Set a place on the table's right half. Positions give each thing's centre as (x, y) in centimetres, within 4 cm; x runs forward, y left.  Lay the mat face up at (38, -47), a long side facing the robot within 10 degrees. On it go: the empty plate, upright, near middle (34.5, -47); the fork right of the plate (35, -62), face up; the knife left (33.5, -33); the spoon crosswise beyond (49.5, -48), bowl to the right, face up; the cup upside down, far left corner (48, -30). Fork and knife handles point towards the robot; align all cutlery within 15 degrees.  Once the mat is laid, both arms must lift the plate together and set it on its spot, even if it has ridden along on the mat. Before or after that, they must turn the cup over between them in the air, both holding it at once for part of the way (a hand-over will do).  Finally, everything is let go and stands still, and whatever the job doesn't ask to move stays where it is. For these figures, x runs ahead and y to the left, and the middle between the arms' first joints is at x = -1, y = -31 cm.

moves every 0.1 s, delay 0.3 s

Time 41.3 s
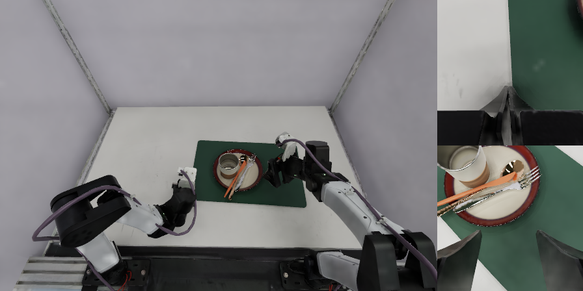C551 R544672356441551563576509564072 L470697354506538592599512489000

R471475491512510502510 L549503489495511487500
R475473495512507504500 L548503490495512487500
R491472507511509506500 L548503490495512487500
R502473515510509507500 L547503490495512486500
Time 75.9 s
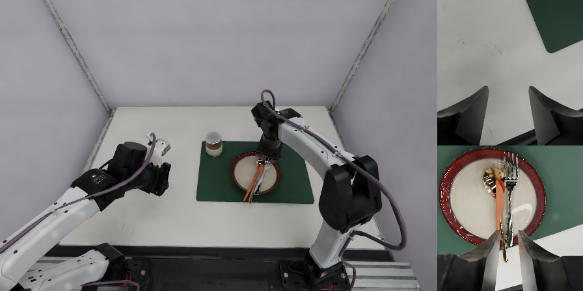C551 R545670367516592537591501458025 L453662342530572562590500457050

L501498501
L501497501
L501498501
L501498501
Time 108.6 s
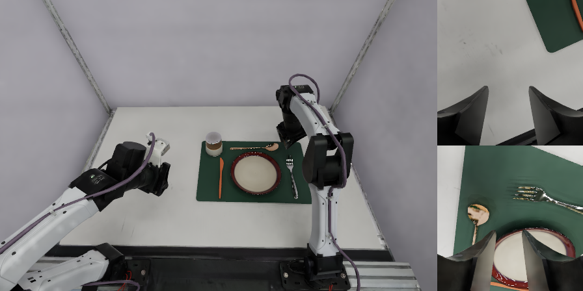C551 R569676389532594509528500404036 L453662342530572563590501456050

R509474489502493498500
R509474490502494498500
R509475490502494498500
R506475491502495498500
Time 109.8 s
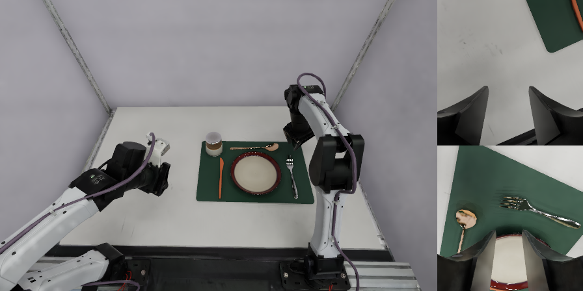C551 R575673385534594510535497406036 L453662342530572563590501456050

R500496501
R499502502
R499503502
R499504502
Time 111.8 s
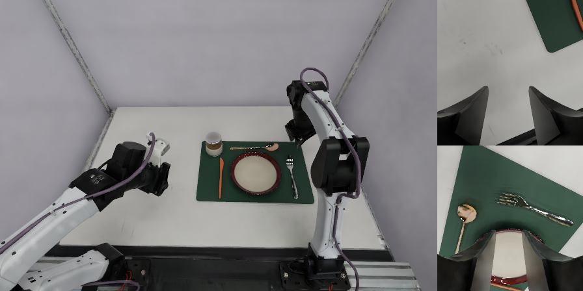C551 R575668384534593513537499407036 L453662342530572563590501456050

done
